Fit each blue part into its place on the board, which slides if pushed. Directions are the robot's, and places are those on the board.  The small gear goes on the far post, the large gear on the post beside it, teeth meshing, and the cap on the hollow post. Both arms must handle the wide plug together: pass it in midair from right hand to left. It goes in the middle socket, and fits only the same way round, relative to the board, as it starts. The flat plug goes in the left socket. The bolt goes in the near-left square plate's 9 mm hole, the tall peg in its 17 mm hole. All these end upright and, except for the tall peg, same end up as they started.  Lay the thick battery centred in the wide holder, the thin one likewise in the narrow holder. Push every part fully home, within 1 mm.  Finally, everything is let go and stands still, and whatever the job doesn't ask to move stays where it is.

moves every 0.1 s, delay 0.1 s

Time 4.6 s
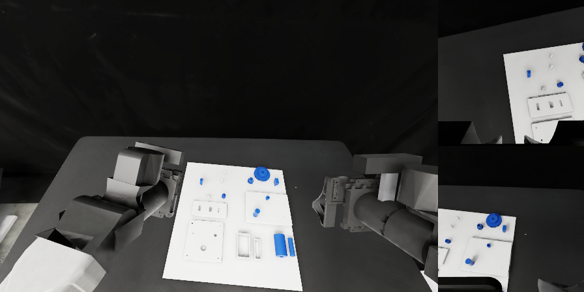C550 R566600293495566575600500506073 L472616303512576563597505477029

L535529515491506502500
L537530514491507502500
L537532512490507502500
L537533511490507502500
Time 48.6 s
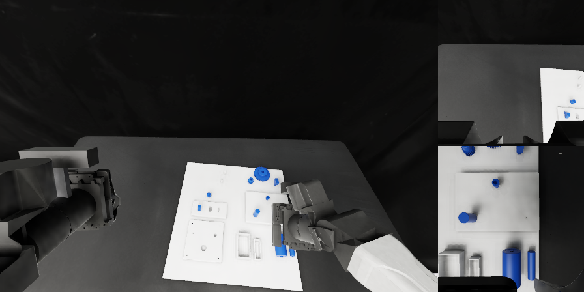C550 R550639281501594534600501493064 L443599293498564577600500503027

R500507496 L495499491
R500504498 L496500495
L498502497
L499503499
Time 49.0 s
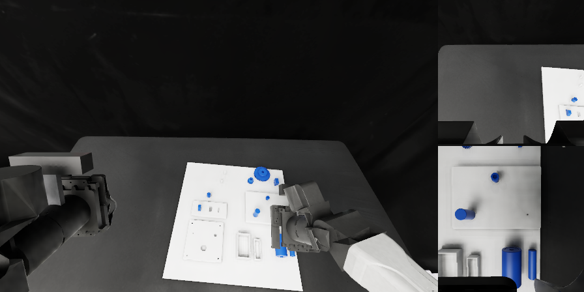C550 R550641280502595532600501493064 L442599290497563577600501503027

hold
hold
hold
R501507501500501500489
R501513502500500500489
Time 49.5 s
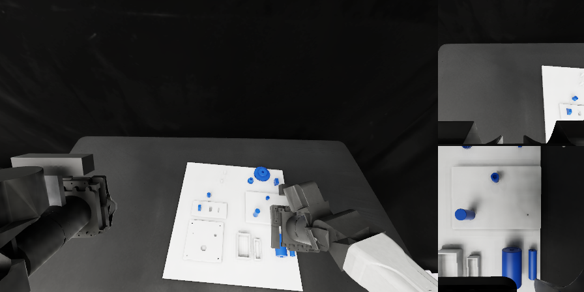C550 R550641281502595532600501493059 L442599290497564577600501503027

R502514500
R503513499
R502510501
R502508502
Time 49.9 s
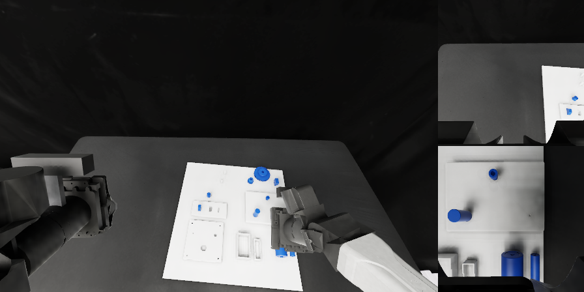C550 R550645281502595532600501493052 L442599290497564577600501503027

R502506501
R503505501
R503506502
R502508502
